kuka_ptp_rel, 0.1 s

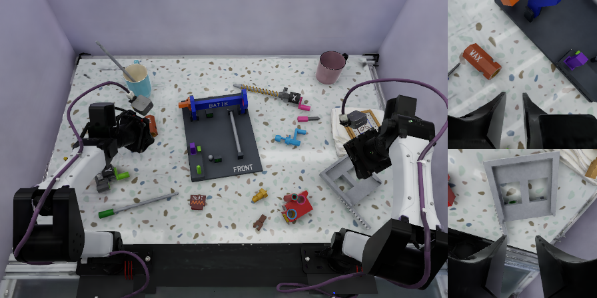R joints -17 69 64 -70 -8 -45, 204 -367 150, 27 5 -96, 48 -88 9, 42. L joints -1 78 42 -7 27 18, 342 233 94, 64 -46 -61, -54 -84 7, 22. Camera -168 10 949, 48 0 -88, -1 -100 0

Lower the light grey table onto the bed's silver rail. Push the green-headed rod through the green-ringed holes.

R: PTP_REL {A1 -0.66, A2 0.80, A3 -0.89, A4 1.27, A5 -0.26, A6 -0.74}
R: GRIP(42.2)
L: PTP_REL {A1 0.23, A2 -0.51, A3 -0.15, A4 -0.59, A5 -0.29, A6 -1.01}
L: GRIP(21.2)
